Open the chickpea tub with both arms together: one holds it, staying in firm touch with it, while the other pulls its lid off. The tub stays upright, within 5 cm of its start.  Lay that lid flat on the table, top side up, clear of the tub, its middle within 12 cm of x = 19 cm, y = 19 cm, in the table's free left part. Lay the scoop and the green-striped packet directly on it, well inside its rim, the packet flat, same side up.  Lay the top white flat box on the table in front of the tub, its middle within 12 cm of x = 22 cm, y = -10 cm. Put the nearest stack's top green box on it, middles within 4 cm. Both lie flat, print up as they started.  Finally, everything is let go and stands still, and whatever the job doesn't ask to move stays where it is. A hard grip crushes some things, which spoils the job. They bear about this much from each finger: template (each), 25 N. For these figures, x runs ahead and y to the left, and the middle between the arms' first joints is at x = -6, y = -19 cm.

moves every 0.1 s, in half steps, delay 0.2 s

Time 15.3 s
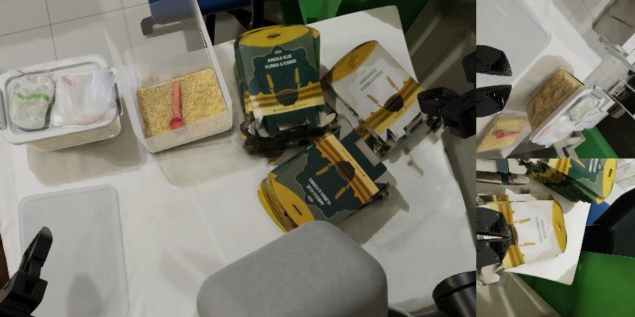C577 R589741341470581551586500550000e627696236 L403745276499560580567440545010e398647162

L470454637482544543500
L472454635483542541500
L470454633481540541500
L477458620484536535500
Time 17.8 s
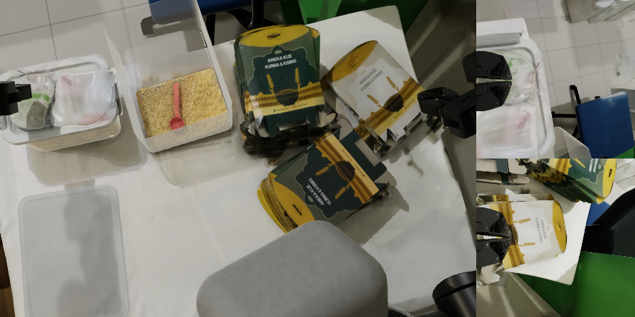C577 R589741341470581551586500550000e627696236 L392735344500590544600500501000e393649242

L491534531494498501500
L496538518
L495528503
L498512498
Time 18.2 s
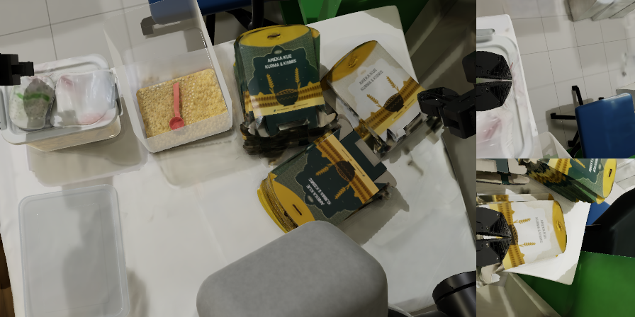C577 R589741341470581551586500550000e627696236 L390739355500592540600500501000e404649258

hold
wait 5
L502514500
L502526500
L502534498
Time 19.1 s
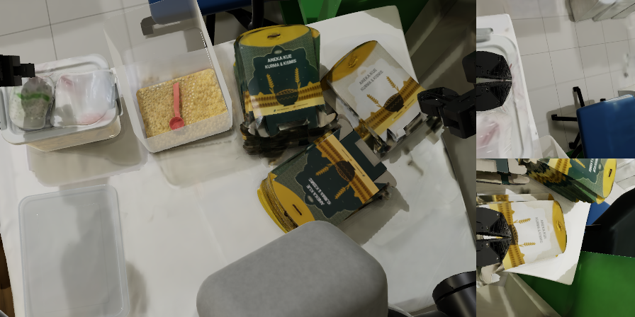C577 R589741341470581551586500550000e627696236 L390742355499592540600500502000e405651259

L502532498
L504522491
L506516481
L507514471
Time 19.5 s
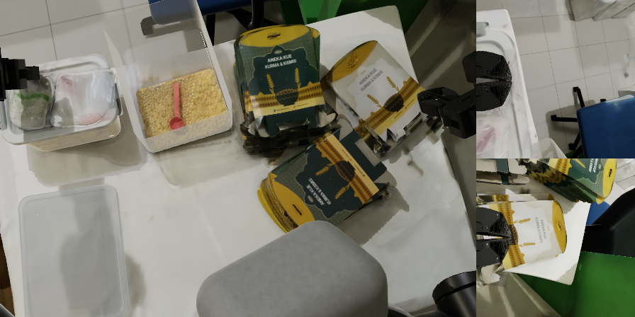C577 R589741341470581551586500550000e627696236 L390746356499591540600500502000e406653259

L506514462
L503512458
L500512455
L500512453
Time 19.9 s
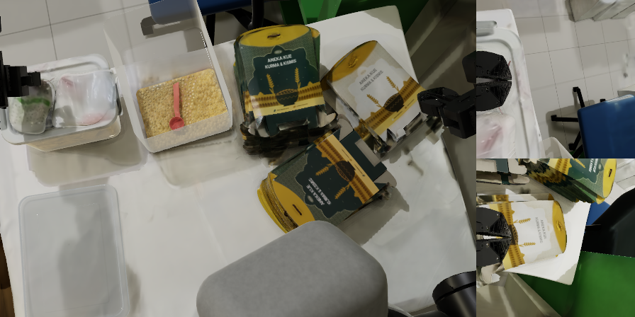C577 R589741341470581551586500550000e627696236 L391747352499591541600500502000e402653255

L498512452
L498512454
L497512456
L499512469
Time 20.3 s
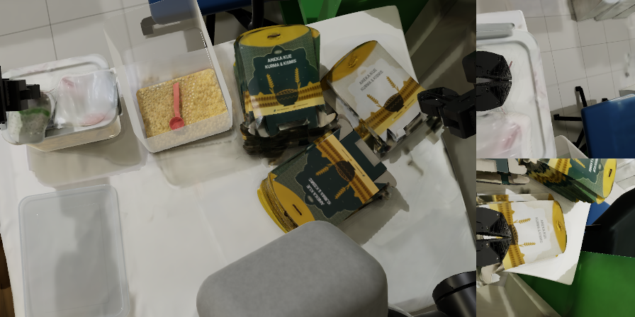C577 R589741341470581551586500550000e627696236 L391747345499591541600500502000e397652248

L498512481
L499510487
L499510487
L499510487
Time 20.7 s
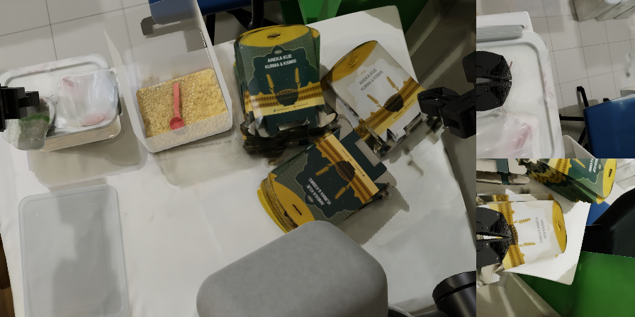C577 R589741341470581551586500550000e627696236 L391747342499591541600500502000e395652245

L499510487
L499510487
L498510489
L498508489
L498508489
L498508489
L498508489
L498508489
L498508491
L498508491
L500508492
L500508492
L499502496
L500496500
L500486500
L500478500
L500462498
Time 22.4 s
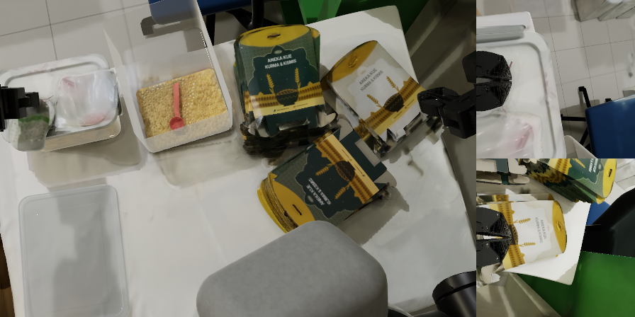C577 R589741341470581551586500550000e627696236 L391747342499592540600500502000e395652245

L503448497
L503450486515488487514
L505458477526478473507
L494478456533468464507
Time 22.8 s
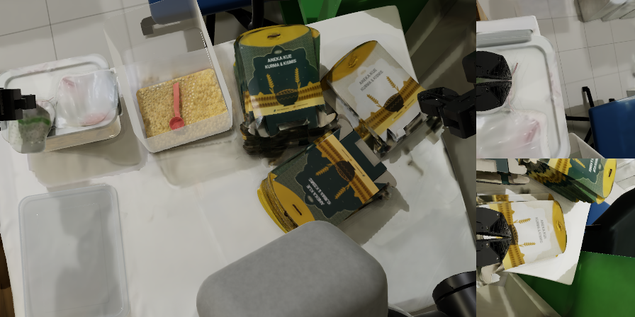C577 R589741341470581551586500550000e627696236 L392741339500592540600498503001e393650241

L498488452536466459500
L500494447534464458506
L500494445534464458506
L500496443534466458509
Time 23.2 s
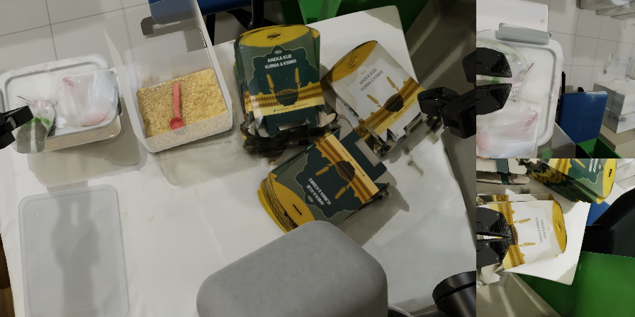C577 R589741341470581551586500550000e627696236 L393737331512578561593469521007e385652217

L499500440532466458507
L500500443532464458509
L500500443532464458506
L503502441532466458509
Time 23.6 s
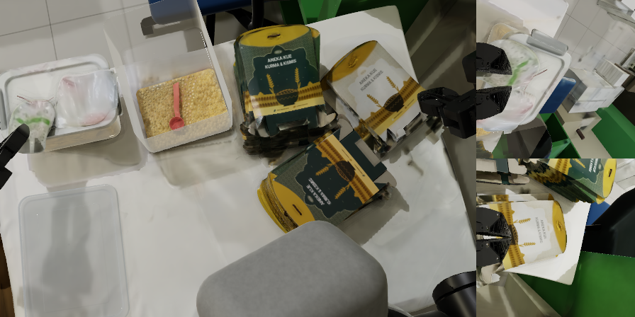C577 R589741341470581551586500550000e627696236 L393735321515554583570435530016e384652196

L503502441531466460507
L505512448530468459509
L506520456530472457507
L507540477528484459508
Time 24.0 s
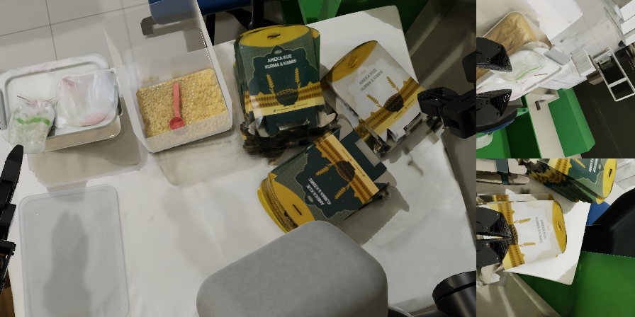C577 R589741341470581551586500550000e627696236 L393734310505528596538411524025e386653191

L504558493525494461506
L499550504519496471505
L499538504512498482500
L501516504508500492500
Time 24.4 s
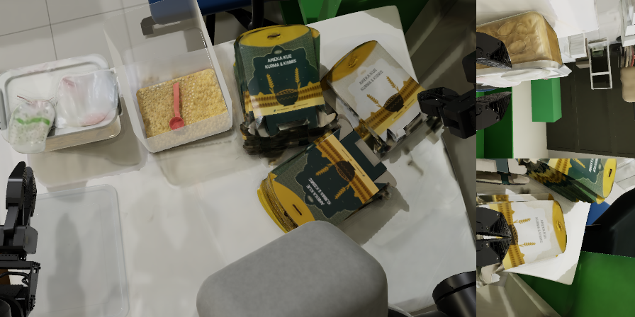C577 R589741341470581551586500550000e627696236 L393742305499508600506400508033e385660200

L497506503
L497496505
L499494506
L499494506
